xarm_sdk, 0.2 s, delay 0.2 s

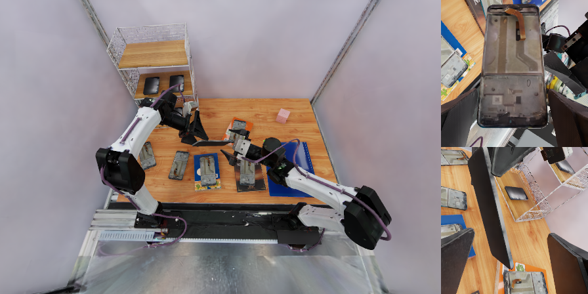R 272 -3 261, 42 91 -2, 75 -34 56, 83. L 286 107 247, -3 -82 -57, -16 -56 81, 76. Camera -114 11 864, 51 2 -86, 2 -100 -1
right.set_servo_cartesian([271.9, -3.5, 261.1, 91.7, -56.0, 153.5])
right.set_gripper_position(845)
left.set_servo_cartesian([285.6, 106.8, 246.8, 125.1, -6.7, -6.7])
left.set_gripper_position(768)

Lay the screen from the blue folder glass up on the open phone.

right.set_servo_cartesian([289.6, 4.8, 234.6, 85.6, -52.9, 153.3])
right.set_gripper_position(850)
left.set_servo_cartesian([293.2, 107.4, 251.8, 122.7, 6.5, 1.6])
left.set_gripper_position(625)
